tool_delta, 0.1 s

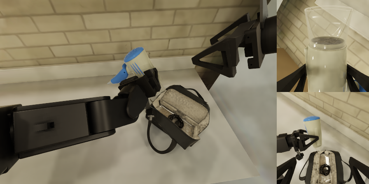R 155 158 249, -61 59 53, 65 0 76, 99. L 28 289 307, 38 14 91, -75 63 21, 68. Base. Camera 569, 0 78 63, 100 0 0

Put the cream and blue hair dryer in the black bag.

R500500500500500500501 L509487501511501511459 B500500500
